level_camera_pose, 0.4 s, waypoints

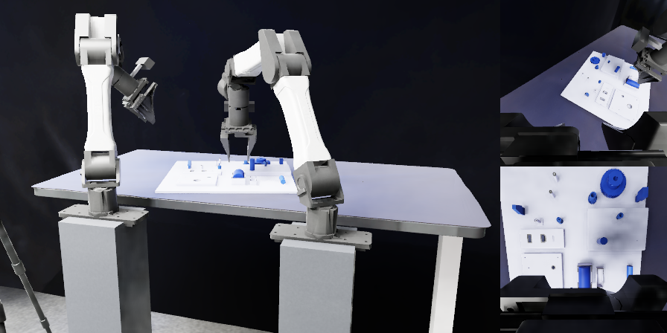R -32 264 1265, -1 97 25, 100 0 0, 50. L -317 171 1401, 67 65 36, 49 -2 -87, 74. Camera 343, 0 22 98, 100 0 0
R492566566499597525600500500050 L421543600567565536549498413074

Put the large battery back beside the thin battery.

R492570564500597524600500500051
